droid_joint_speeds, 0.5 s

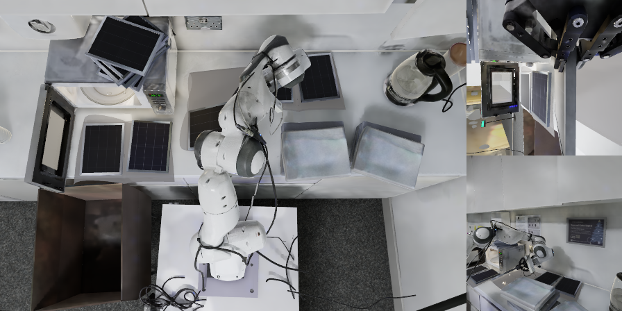R joints 14 38 -45 -90 56 57 -52, 509 6 138, -43 79 -44, 2 -48 -88, 15. Camera -14 3 1410, 25 -1 -97, 3 -100 2

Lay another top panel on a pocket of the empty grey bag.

[0.01, 0.03, 0.00, -0.01, 0.01, 0.02, -0.03, 1.00]
